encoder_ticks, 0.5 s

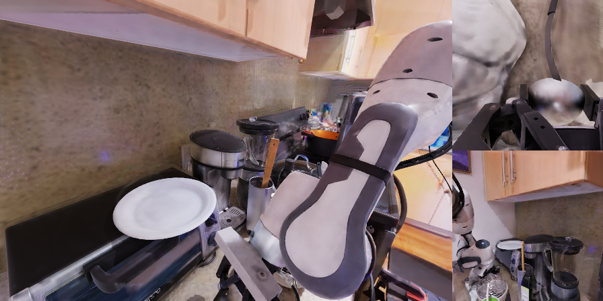R joints -20 29 51 -142 34 187 88, 473 300 26, 22 46 -86, 96 -23 12, 56. Camera 318 493 486, 62 -71 -34, -75 -66 2
1824,2376,2626,432,2440,4173,3045,56

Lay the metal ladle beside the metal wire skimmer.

1819,2374,2630,428,2440,4172,3044,70
